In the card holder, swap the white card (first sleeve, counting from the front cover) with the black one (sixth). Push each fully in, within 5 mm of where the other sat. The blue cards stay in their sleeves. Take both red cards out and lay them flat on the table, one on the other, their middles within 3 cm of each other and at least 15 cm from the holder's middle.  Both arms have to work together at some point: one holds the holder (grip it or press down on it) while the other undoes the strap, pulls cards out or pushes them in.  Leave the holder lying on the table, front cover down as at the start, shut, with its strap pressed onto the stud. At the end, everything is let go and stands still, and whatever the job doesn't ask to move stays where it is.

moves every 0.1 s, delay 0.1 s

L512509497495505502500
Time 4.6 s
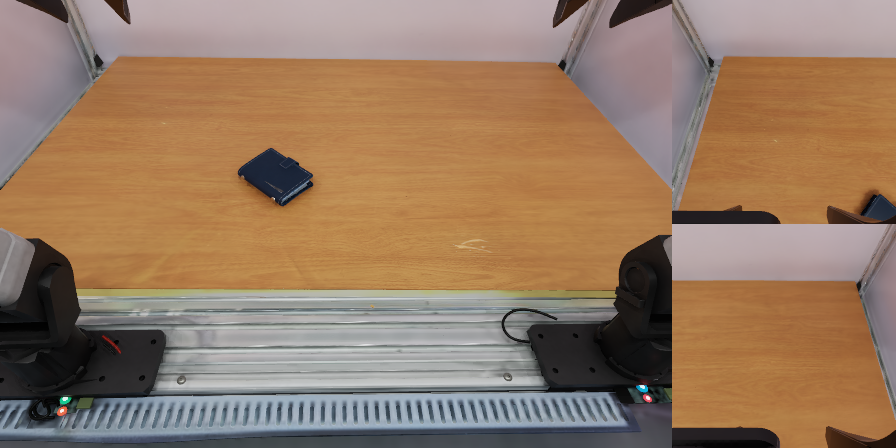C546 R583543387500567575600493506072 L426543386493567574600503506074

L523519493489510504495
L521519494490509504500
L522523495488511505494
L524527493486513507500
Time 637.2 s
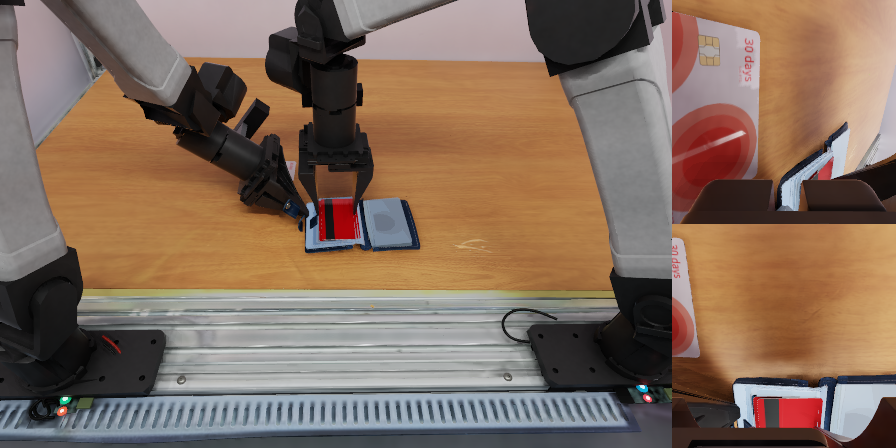C546 R504599355503600496599498512050 L492603359576565500565424505000

R500498501 L498507499500499503500
R500498501 L498507499500499503500
R500498501 L498507499499499503500
R499497501 L498507499499499503500
R499497501 L498507499500499503500
R499497501 L498507499500499503500
R499497501 L498507499499499503500
R499497501 L498507499499499503500
R499497501 L498507499500499503500
R499498501 L498507499500499503500
L498507499499499503500
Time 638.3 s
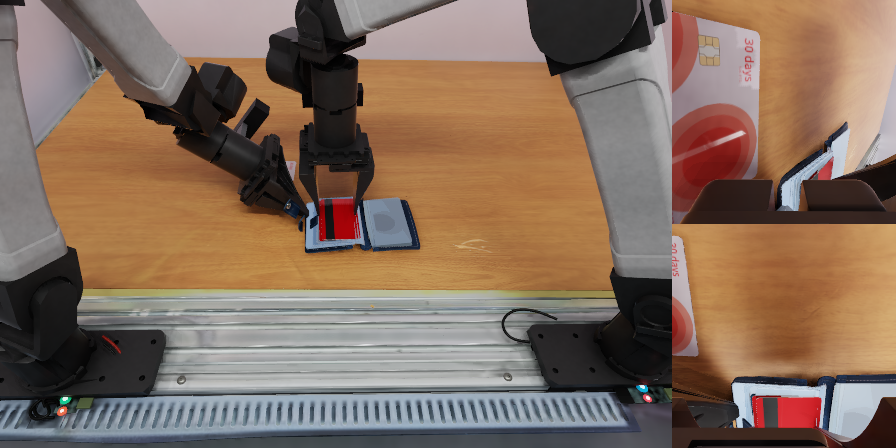C546 R504599355503600496599498513050 L492603359576565500565424505000

L498507499499499503500
L498507499500499503500
L498507499500499503500
R500501500 L498507499499499503500
R501503500 L498507499499499503500
R501504499499500499500 L498507499500499503500
R502505498 L498507499500499503500
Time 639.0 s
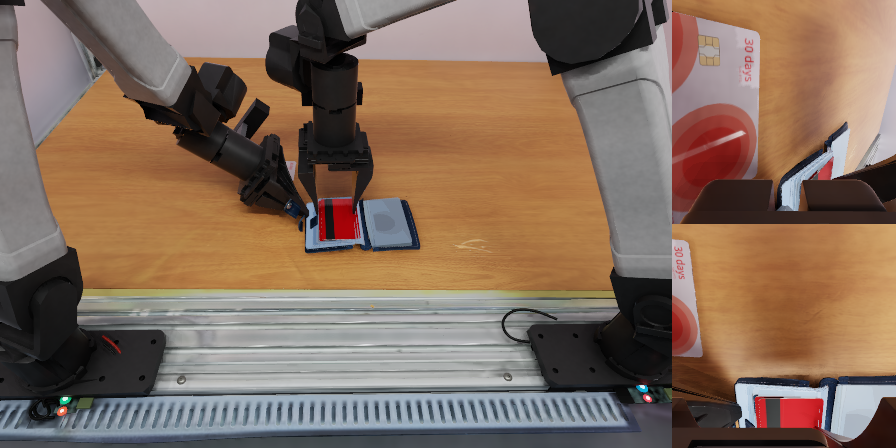C546 R503599355502600497599499513050 L492603359576565500565424505000

R503506498 L498507499499499503500
R503507498 L498507499499499503500
R503507497498500497500 L498507499500499503500
R503507498498500497500 L498507499500499503500
R502507498498500498500 L498507499499499503500
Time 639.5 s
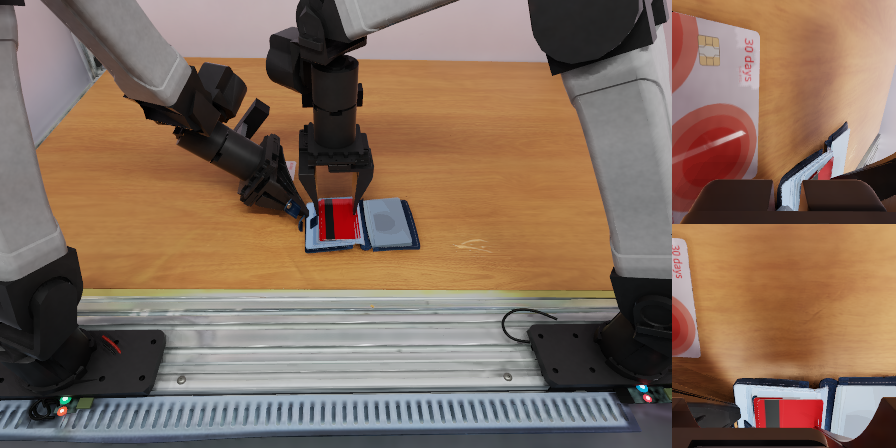C546 R504599355502600497599498513050 L492603359576565500564424505000

R502507498498500498500 L498507499499499503500
R502507498498500498500 L498507499500499503500
R503507498498500497500 L498507499500499503500
R503507498498500497500 L498507499499499503500
R502507498 L498507499499499503500
R501507499 L498507499500499503500
R501507499 L498507499500499503500
R501506499 L498507499499498504500
R501506500 L498507499499498504500
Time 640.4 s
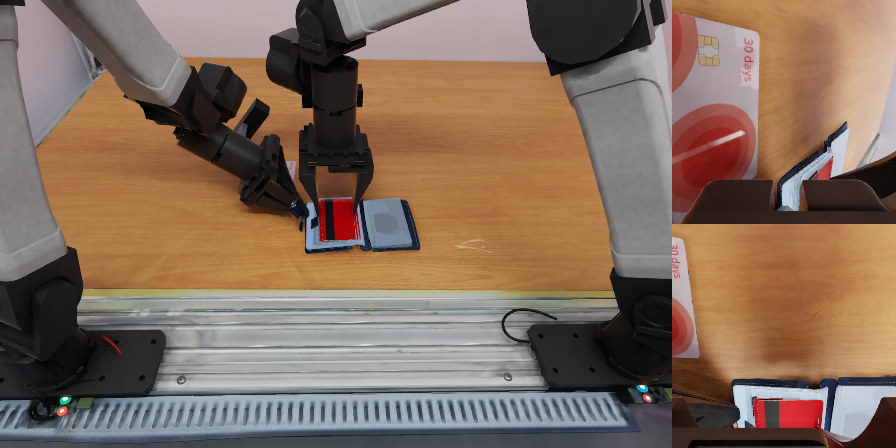C546 R504600355503600496599498513050 L492602359576564500564424505000

R501505500 L498507499500498504500
R501505499 L498507499500498503500
R502505499 L498507499499498504500
R502505499 L498507499499499504500
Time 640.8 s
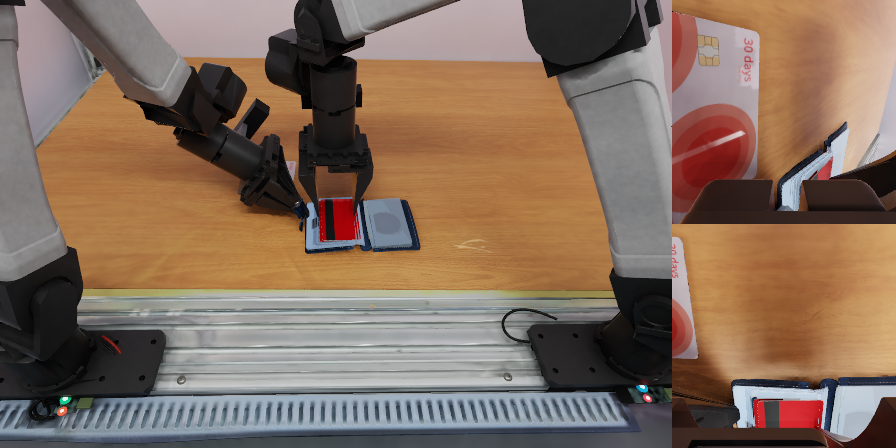C546 R504600355503600496599497513050 L492603359577564500564423505000

R502504499 L498507499499499504500
R502504498 L498507500499499504500
R502504499 L498507500499499504500
R502504499 L498507500499499504500
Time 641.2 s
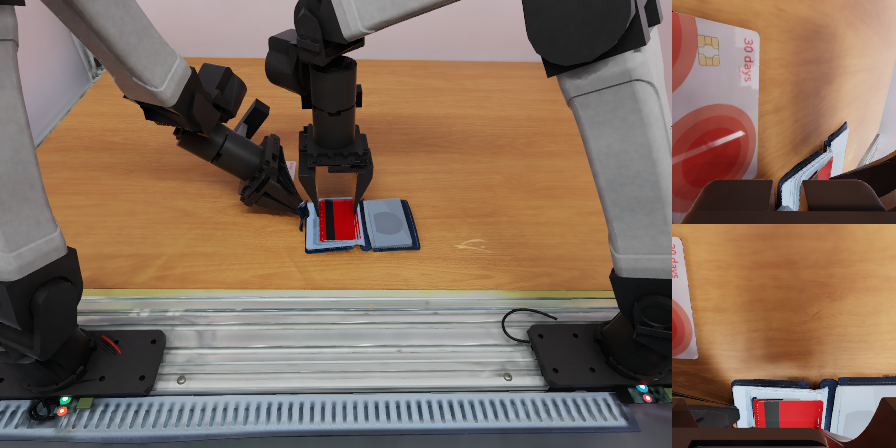C546 R504600355503600496599497513050 L492603359577564501564423505000

R501504498 L498506500500499504500
R501504499 L498506500500499504500
R502504499 L498507499499499504500
R502504499 L498507499500499504500
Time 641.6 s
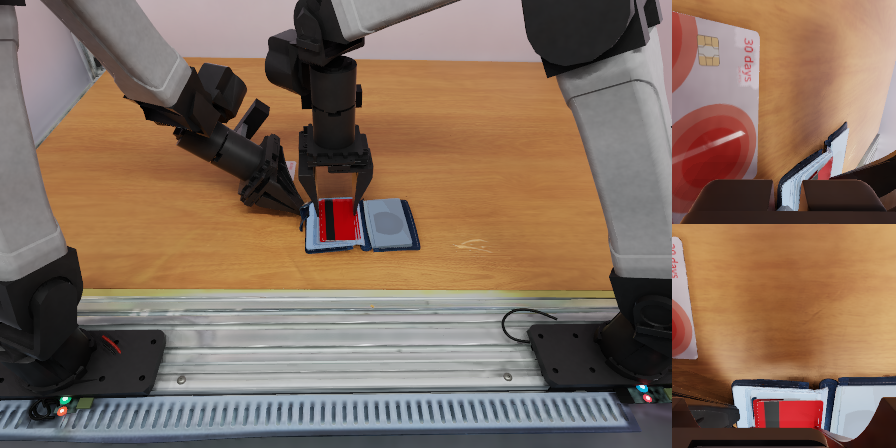C546 R504600355503600496599497513050 L492603359577564500564423505000

R502504498 L498506500500499504500
R502504499 L498507500499499504500
R502504498 L498507500499499504500
R502504498 L498507500500498504500
R502504498499500499495 L498506500500499504500
R502504498499500499495 L498507499499499504500
R501504499499500499494 L498507499499499504500
R501504499 L498506500500499504500
R501504498 L498507499500499504500
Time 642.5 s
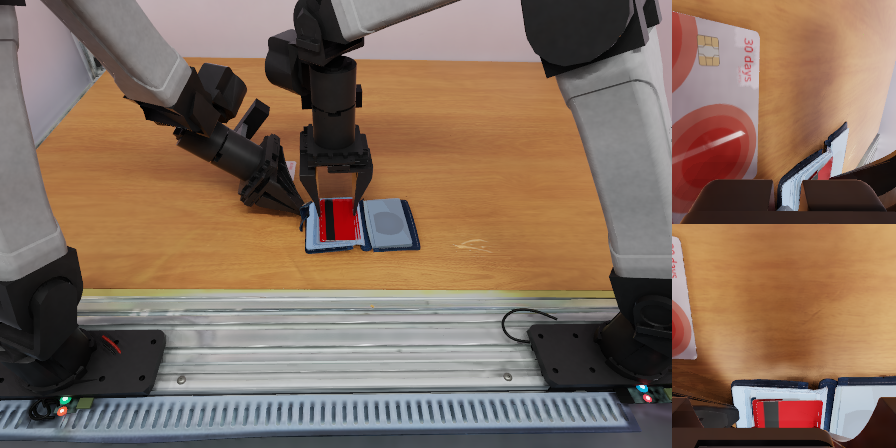C546 R504600355504600496599497513047 L492603359577564500564423505000

R501504498 L498507499499499504500
R501504499500500500505 L498507499499499504500
R501504498 L498507500500499504500
R502504498 L498507500500499504500
R502504498 L498507499499499504500
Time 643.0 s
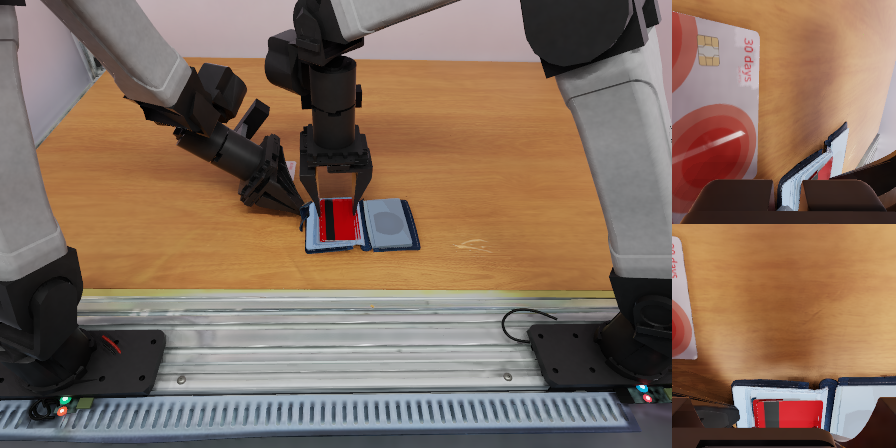C546 R504600355504600495599497513046 L492603359577564500564423505000

R502504498 L498507499499499504500
R502504498 L498507500500499504500
R502504498 L498507500500499504500
R502504498 L498507499499499504500
R502504498 L498507499499499504500
R502504498 L498507500500499504500
R502504498 L498506500500499504500
R502504498 L498507499499499504500
R502504498 L498507499499499504500
R502504498 L498507500500499504500
R502504498 L498507500500499504500
R502504498 L498507499499499504500
R502504498 L498506500500499504500
R502504498 L498507500500499504500
R502504498 L498507499499499504500
R503504499 L498507499499499504500
R502504499500500499490 L498507500500498504500
R502504498 L498507500500499504500
R503504498500500499493 L498507499499499504500
R506505499 L498506499499499504500
R506505498 L498506499500499504500
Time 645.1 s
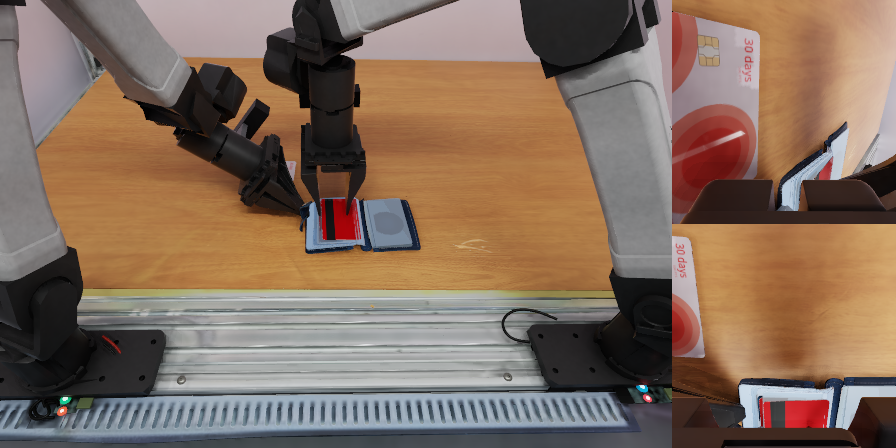C546 R503599355502600495599499513037 L492603359577564500564423505000

R506505498 L498506500500499504500
R506505499 L498506499500499504500
R506505498 L498506499500499504500
R506505498 L498506500500499504500
R506505498 L498506499500499504500
R506505499 L498506500500499504500
R506505498 L498506500500499504500
R506505498 L498506499500499504500
R506505498 L498506499500499504500
R506505498 L498507499500499504500
R506505498 L498506500500499504500
R506505498 L498506499500499504500
R506505498 L498506499500499504500
R506504498 L498507499500499504500
R506505498 L498506500500499504500
R506505498 L498506499500499504500
R506504498 L498506500500499504500
R506505498 L498506500500499504500
R506505498 L498506499500499504500
R506504498500500498505 L498506500500499504500
R506504498500500498505 L498506499500499504500
R506503498499500498511 L498506499500499504500
R506503499500500498510 L498506500500499504500
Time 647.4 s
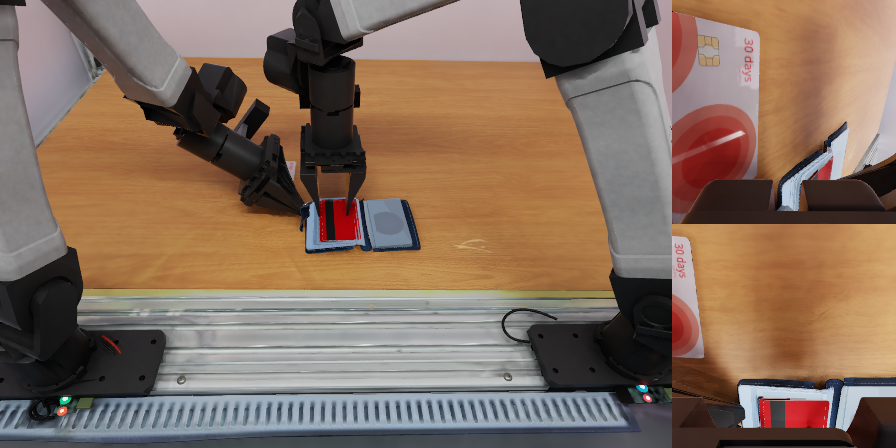C546 R503600355502600495599499513040 L492603359577564500564423505000

R507502499500500497514 L498507499500499504500
R508502499500500497510 L498506500500499504500
R508503499500500499507 L498506499500499504500
R506503499500500502500 L498507499500499504500
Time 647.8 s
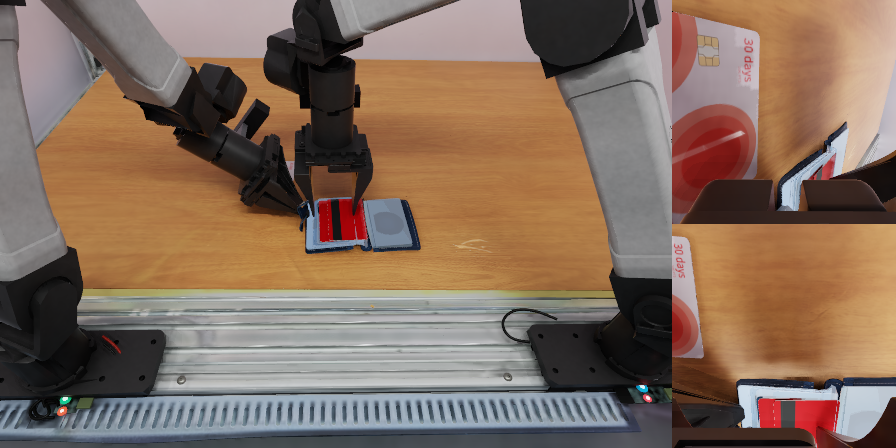C546 R503600355502600495599498513055 L492603359577564500564423505000

R506503499501500504500 L498507500500499504500
R506504499500500506500 L498507499500499504500
R506504498499500504500 L498506499500499504500
R506504498 L498507499500499504500
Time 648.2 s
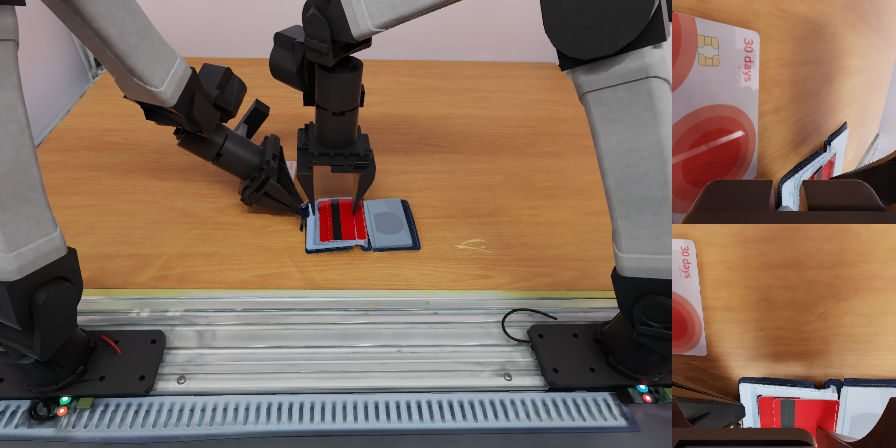C546 R503599355497600497599503513055 L492603359577564500564423505000

R506505498 L498507499500499504500
R506505498 L498507500500499504500
R506505498 L498506499500499504500
R506505498 L498506499500499504500
R506505498 L498506500500499504500
R506505498 L498506500500499504500
R506505498 L498506500500499504500
R506505498 L498507500500499504500
R506505498 L498506500500499504500
R506505498 L498506500500499504500
R506505498 L498506500500499504500
R506505498 L497507500500499504500
R506505498 L498506500500499504500
R505501499500500500500 L498506499500499504500
R504498500501499501500 L498506500500499504500
R503494500502500502500 L498506500500499504500
R503490501502500503500 L498506500500499504500
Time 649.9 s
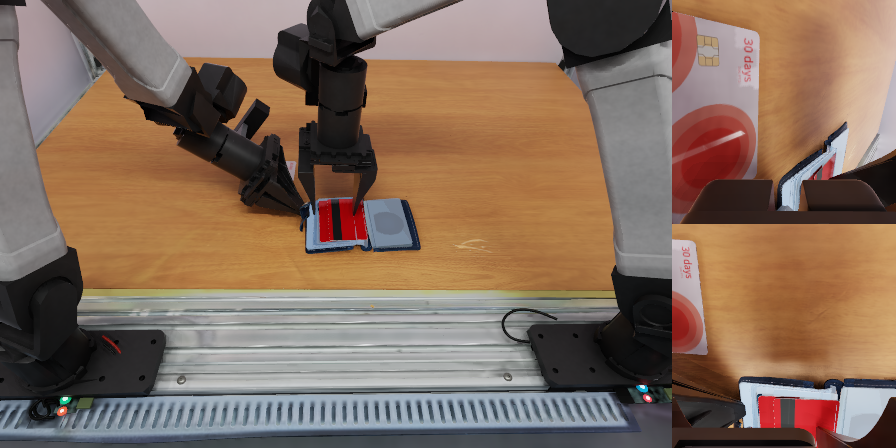C546 R503599355496600497599505513055 L492603359577564500564423505000

R506491501501500501500 L497506500500498504500
R509491500500500499500 L498507500500499504500
R511492500499500497500 L497506499500499504500
R509493501 L498506499500499504500
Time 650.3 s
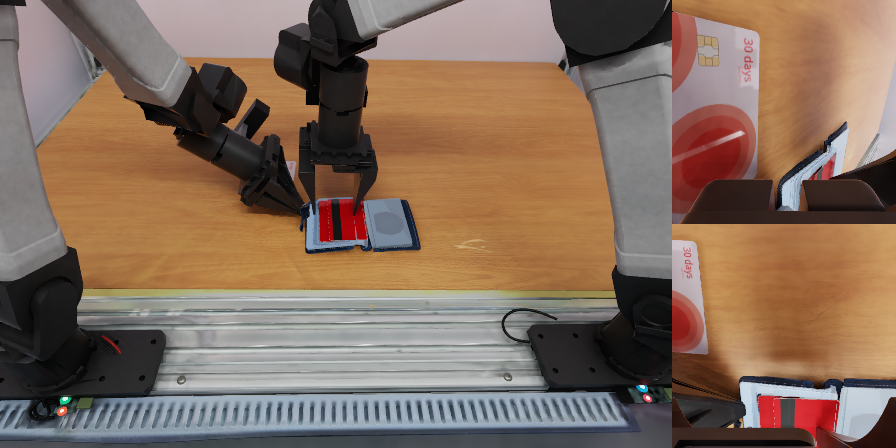C546 R503599355495600498599505513055 L492603359577564500564423505000

R505494502 L498506500500499504500
R499493503 L497507499500499504500
R498494503501499503500 L497506500500499504500
R498494502 L498506499500499504500
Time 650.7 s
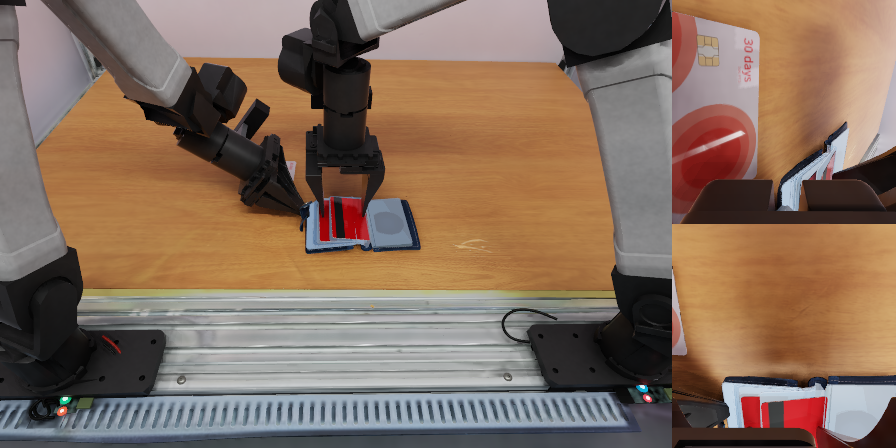C546 R506600355500600496599500512055 L492603359577564500564423505000

R498493502 L498506499500499504500
R498493502501500503500 L498506500500499504500
R497492503501500503500 L497506500500499504500
R496492502501500504500 L497506499500499504500
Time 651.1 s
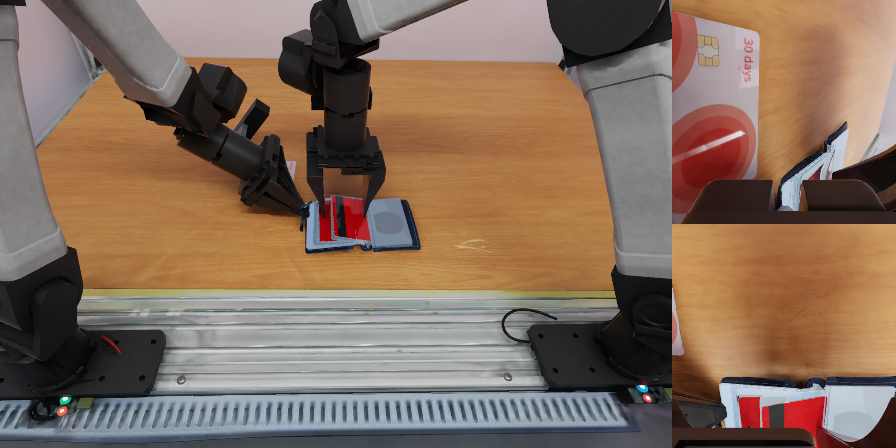C546 R507600355501600496599500513055 L492603359577564500564423505000

R496492502501500504500 L498506499500499504500
R496492501500500503500 L498506500500499504500
R497493502 L497506499500499504500
R496493502 L498506500500499504500
R496493501 L498506500500499504500
R496493501 L498506500500499504500
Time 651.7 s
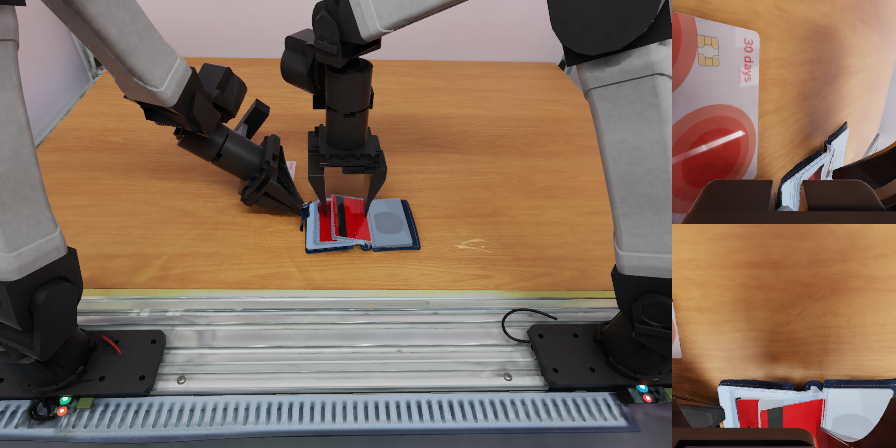C546 R507600355500600496599500513055 L492603359577564500564423505000

R496493501 L498506499500499504500
R496493501 L498506500500499504500
R497494501 L497506500500499504500
R497494502 L497506500500499504500
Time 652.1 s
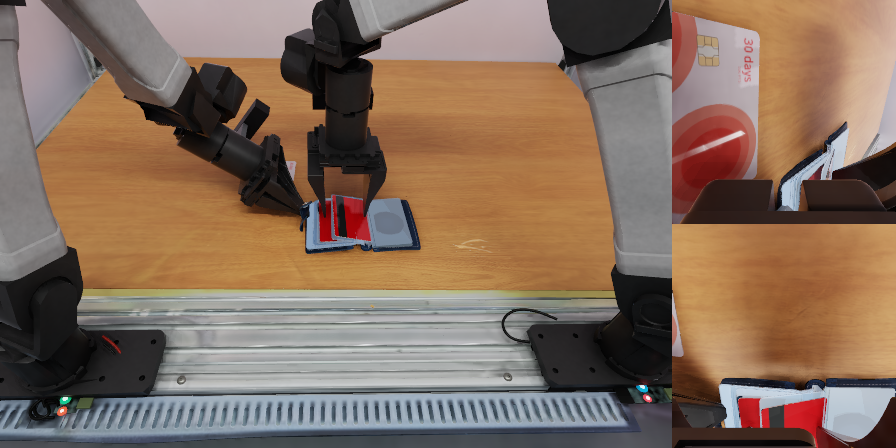C546 R507600355500600495599501513055 L492603359577564500564423505000

R497494502 L498506500500499504500
R498496502 L498506499500499504500
R498498501 L498506499500499504500
L498506500500499504500
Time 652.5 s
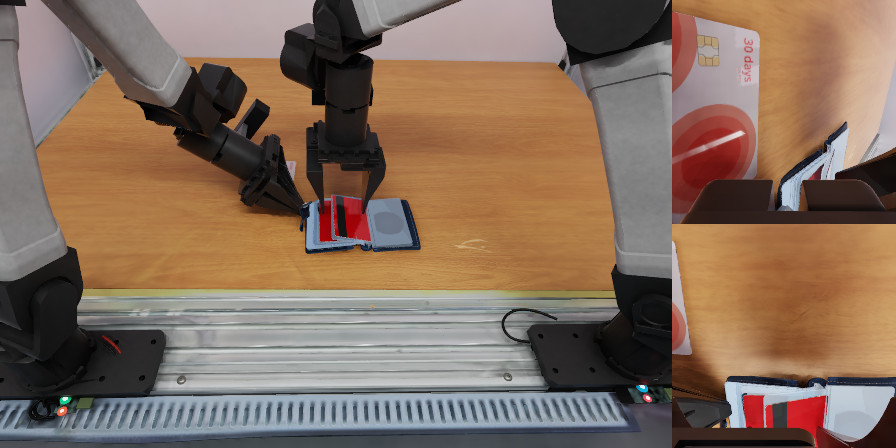C546 R506599356498600496599502513055 L492603359577564500564423505000

L497506499500499504500
L498506499500499504500
R502497500500500507500 L498506499500499504500
R505495500500500515500 L498506500500499504500
R508498497498500514500 L498506500500499504500
R512505492495500508500 L498506499500499504500
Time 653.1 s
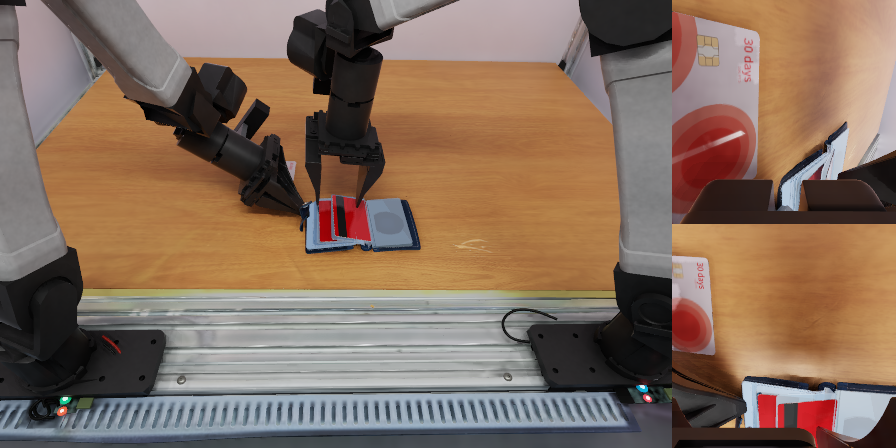C546 R505596358486599500598514513055 L492603359577564500564423505000

R509513490495499503500 L497506499500499504500
R508514488495499499500 L497506500500499504500
R508511490496499498500 L498506500500499504500
R508510493497500498500 L498506499500499504500
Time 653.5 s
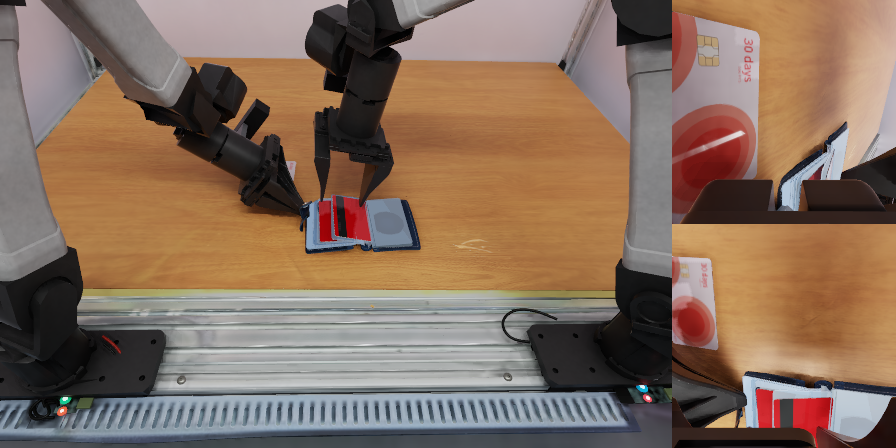C546 R505596357480598498597520513055 L492603359577564500564423505000

R508510493497500498500 L498506500500499504500
R507508495497500498500 L497506499499499504500
R504505498 L497506499500499504500
R502503500 L498506500500499504500
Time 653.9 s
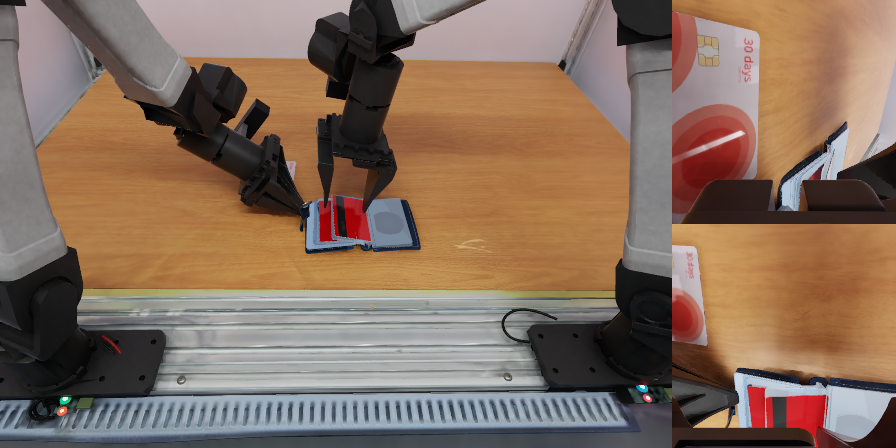C546 R507598356481598496597519513055 L492603359577564500564423505000

R502503499 L498506499500499504500
R501503499 L497506499500499504500
R501503499 L497506500500499504500
R501503499 L498506500500499504500
R501503499 L498506500500499504500
R501503499 L497506500500499504500
R501503499 L498506499500499504500
R501503499 L498506500500499504500
R501503499 L497506500500499504500
R501504499 L498506499500499504500
R501505499 L498506500500499504500
R502506498 L497506499500499504500
R501507499499500498500 L497506499500499504500
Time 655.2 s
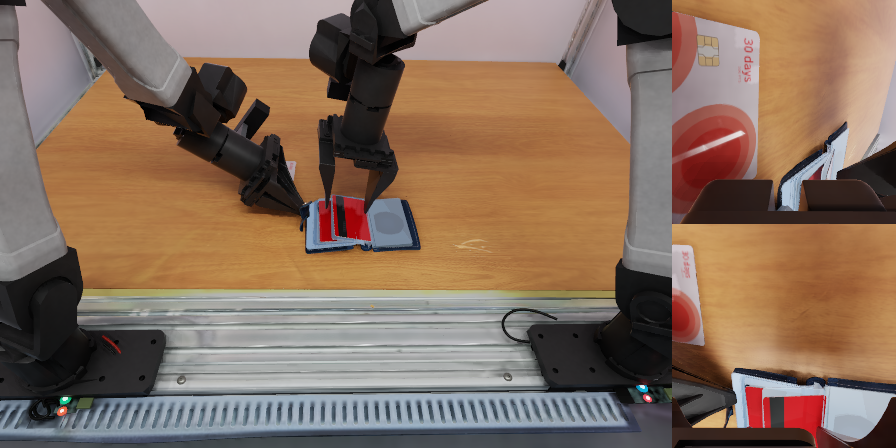C546 R507598356481598496597519513055 L492603359577564500564423505000

R500507500 L498506500500499504500
R499506501 L498506500500499504500
R499505501499500499500 L498506500500499504500
R499505501 L498506500500499504500
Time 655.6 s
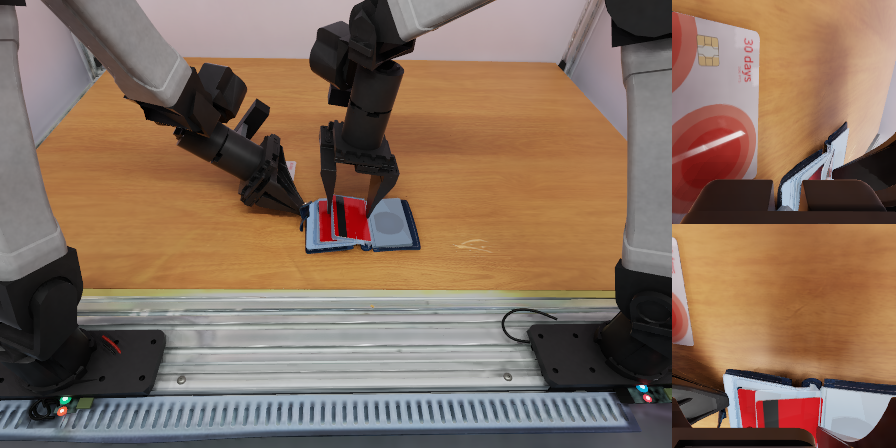C546 R508600355483598494598518512055 L492603359577564500564423505000

R499504501 L498506500500499504500
R498502501 L497506499500499504500
R498501501 L498506500500499504500
R498501501 L498506500500499504500
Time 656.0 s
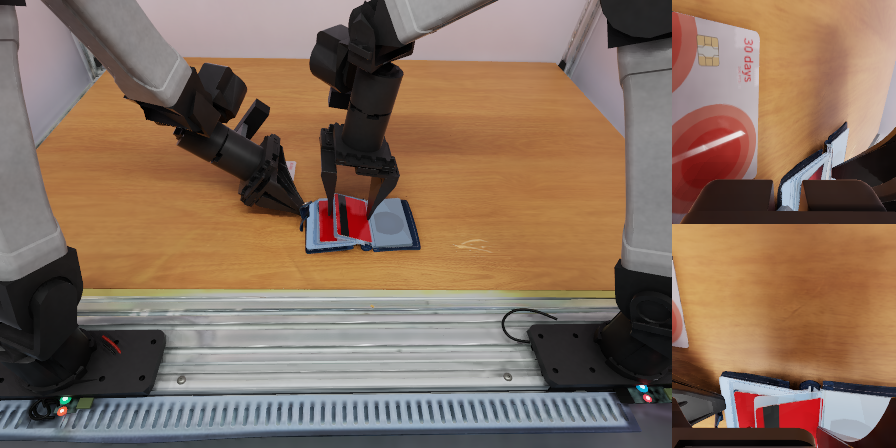C546 R508601355484598493598517512055 L492603359577564500564423505000

R498501501 L498506500500499504500
R498501501 L498506499500499504500
R498501501 L498506499500499504500
R498501501 L497507499500499504500
R498500502 L497506500500499504500
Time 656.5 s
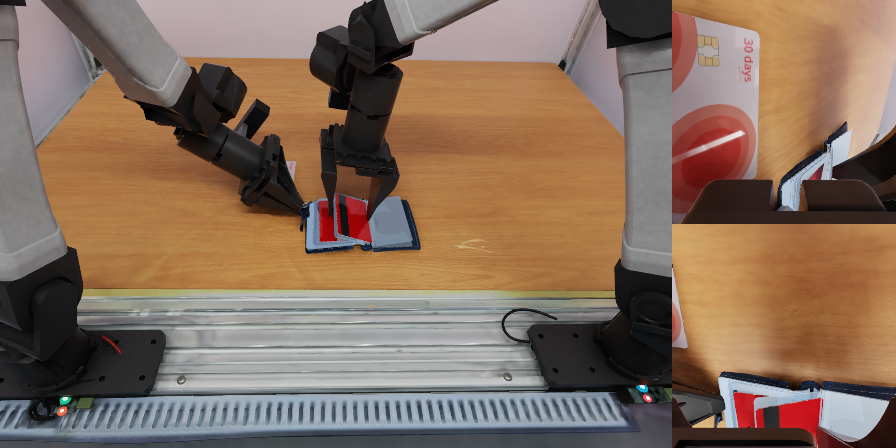C546 R508601355484598493598517512055 L492603359577564500564423505000

R498500502 L497506499500499504500
R498500502 L498506500500499504500
R498500502 L498506500500499504500
R498500501 L498506500500499504500
R498500501 L498506500500499504500
R498500502 L497506499500499504500
R499499502 L497506499500499504500
R499500502 L498506500500499504500
R498499501 L498507500500499504500
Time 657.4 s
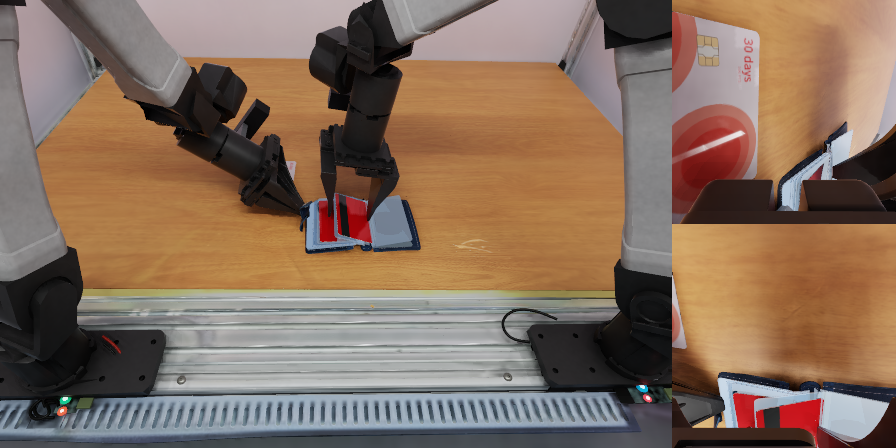C546 R508601355484598493598517512055 L492603359577564500564423505000

R498499501501500500495 L497506500500499504500
R499500501501500500495 L497506500500499504500
R499499502501500500495 L497506500500499504500
R497499502 L498506500500499504500
R497499502 L498506500500499504500
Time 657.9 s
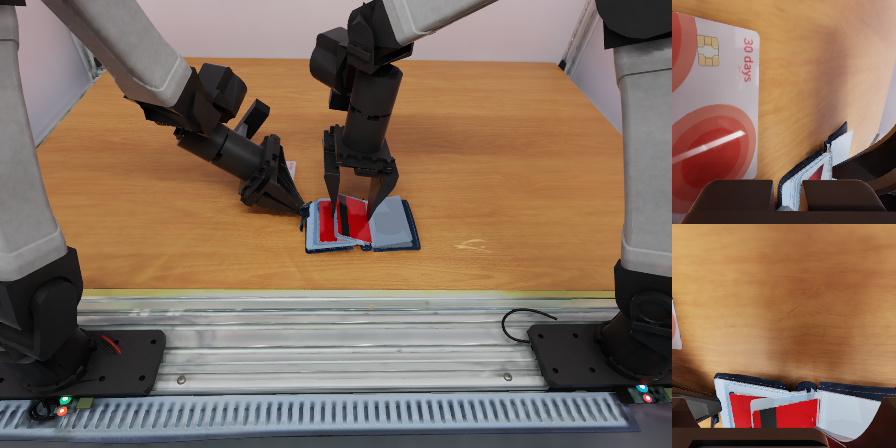C546 R509601355485599493598516512050 L492603359577564500564423505000

R497499502 L497507499500499504500
R498499502 L497506500500499504500
R498499502 L498506499500499504500
R498499502 L498506500500499504500
R498499502 L497506499500499504500
R498499502 L497506499500499504500
R498499502501501501495 L498506500500499504500
R498499502501501501495 L497506500500499504500
R498499502501501501495 L497506500500499504500
R498499502501500501505 L498506500500499504500
R498499502 L498506499500499504500
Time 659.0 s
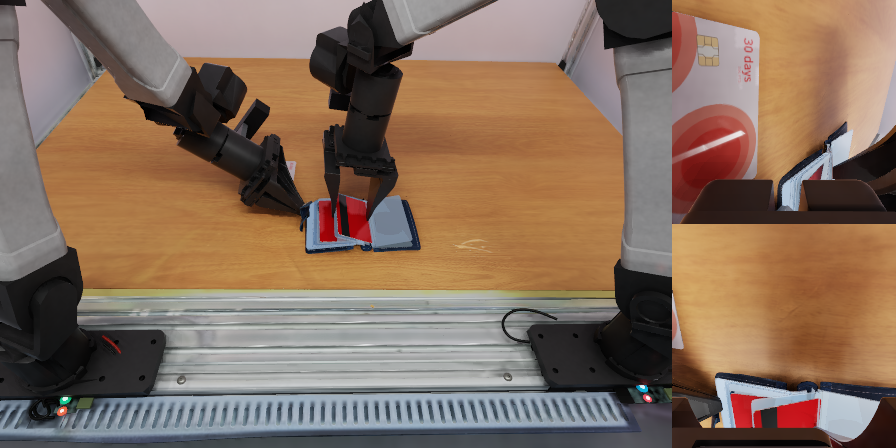C546 R509601355485599493598516512048 L492603359577564500564423505000

R499499502 L497506500500499504500
R499499502 L497506499500499504500
R499500502 L498506500500499504500
R499500501 L498506500500499504500
R499499501 L497506500500499504500
R499500501 L497507499500499504500
R499500502 L498506499500499504500
L498506500500499504500
R499499502500501501505 L497506499500499504500
L497506499500499504500
R498499501 L497506500500499504500
L498506500500499504500
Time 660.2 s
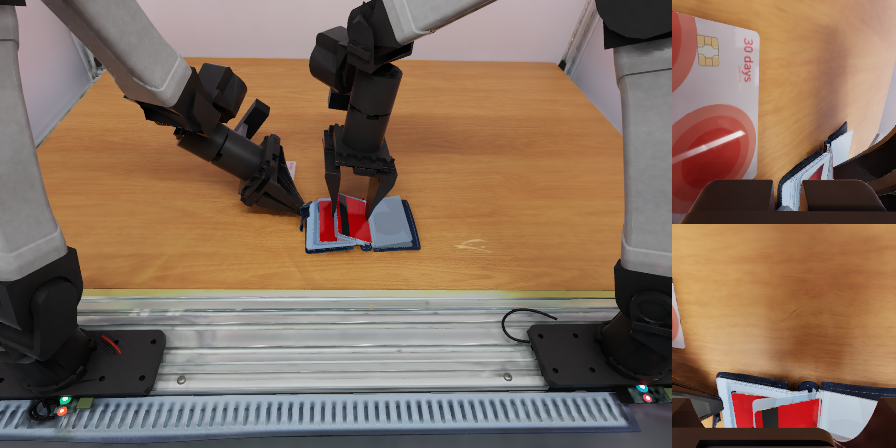C546 R509601355485599493598516513047 L492603359577564500564423505000

L498506500500499504500
L497506500500499504500
L498506499500499504500
L498506499500499504500
R498500501 L497506500500499504500
L497506500500499504500
L498506499500499504500
L497506499500499504500
L498506499500499504500
R498497501501501504500 L497507499500499504500
R498495501501501508500 L497506500500499504500
R498493500501501511500 L498506499500499504500
R498491499501501514500 L498506500500499504500
R497489499501501515500 L497507499500499504500
R497488499501501515500 L497506500500499504500
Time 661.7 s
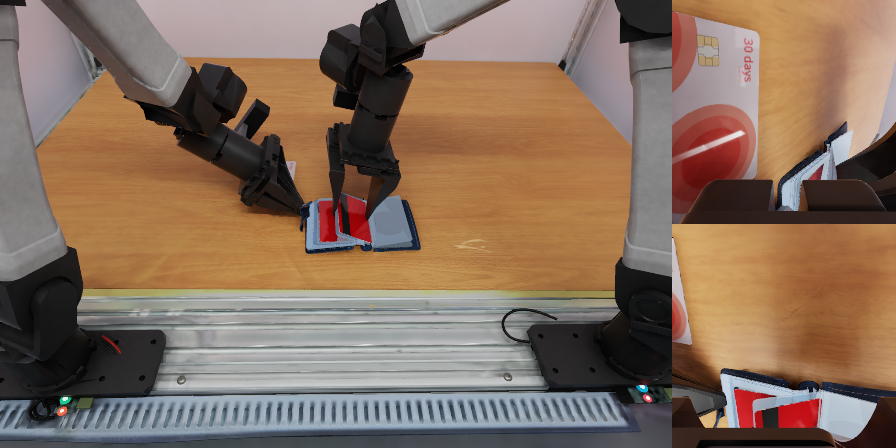C546 R509600355476597493596524513047 L492603359577564500564423505000

R497488499501501516500 L497506499500499504500
R496487499501501517500 L498506499500499504500
R496487499501501518500 L498507499500499504500
R495486499500501518500 L497506500500499504500
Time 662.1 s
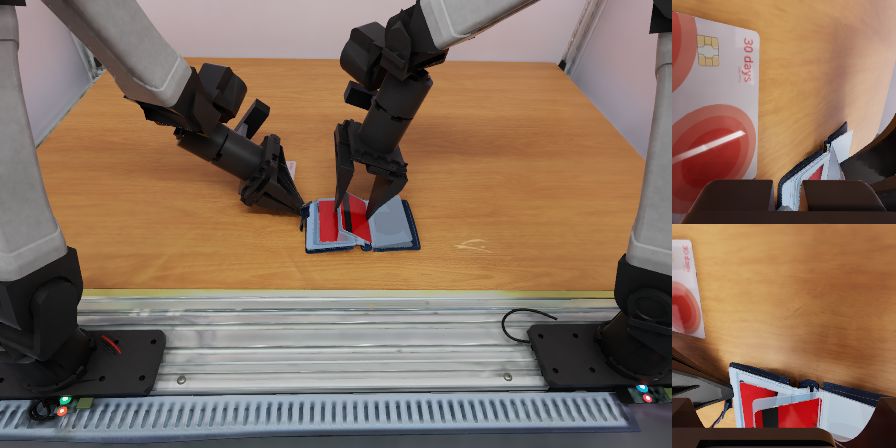C546 R509600355463593493592537512046 L492603359577564500564423505000

R495486499500501518500 L497506500500499504500
R494485499500501519500 L498507499500499504500
R495484499500501518500 L498506499500499504500
R496484499500501516500 L497506499500499504500
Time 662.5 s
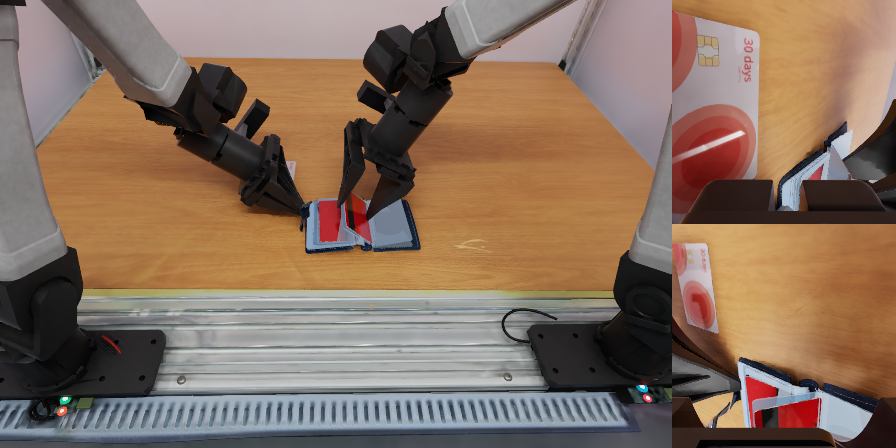C546 R510600355450586492585551511046 L492603359577564500564423505000

R497484500500501515500 L497506500500499504500
R498483500501501514500 L498506499500499504500
R498482500501501514500 L498506499500499504500
R499482499501501514500 L498506499500499504500
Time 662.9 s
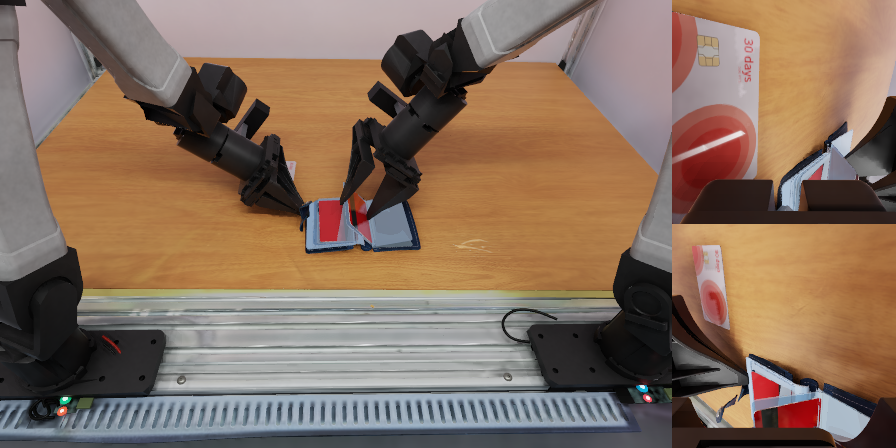C546 R510599355440579491579561510046 L492603359577564500564423505000

R498482499501501511500 L498506500500499504500
R497483499501501507500 L498506499500499504500
R497484499502502505500 L498506499500499504500
R496484499502502505500 L497506499500499504500
